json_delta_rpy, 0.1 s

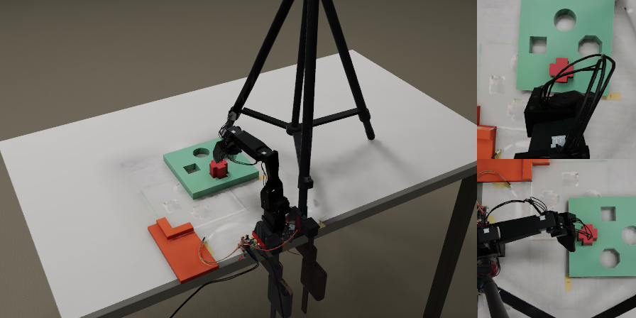R 170 32 87, 42 9 -90, 6 -100 -7, 52. Camera -804 525 872, 71 -39 -59, -48 -88 0

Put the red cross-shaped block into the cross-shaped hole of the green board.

{"arm": {"position": {"x": 0.6, "y": 0.1, "z": -1.6}, "rotation": {"roll": -0.1, "pitch": 0.5, "yaw": 0.0}, "grip": 0.70}}
